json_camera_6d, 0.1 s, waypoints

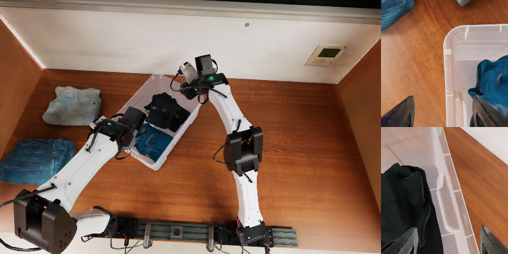R -21 -170 895, -49 -8 87, 72 -60 35, 51. L -287 53 765, -52 8 85, 55 -73 41, 50. Camera 893, 2 -45 -89
{"right": {"position": [-0.021, -0.170, 0.895], "rotation": [-0.490, -0.798, -0.349, 0.721, -0.597, 0.353], "gripper": 0.051}, "left": {"position": [-0.287, 0.053, 0.765], "rotation": [-0.654, -0.679, -0.333, 0.551, -0.729, 0.405], "gripper": 0.050}}

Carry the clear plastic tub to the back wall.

{"right": {"position": [-0.026, -0.181, 0.891], "rotation": [-0.518, -0.722, -0.458, 0.610, -0.687, 0.394], "gripper": 0.050}, "left": {"position": [-0.288, 0.046, 0.760], "rotation": [-0.656, -0.658, -0.369, 0.531, -0.750, 0.394], "gripper": 0.050}}
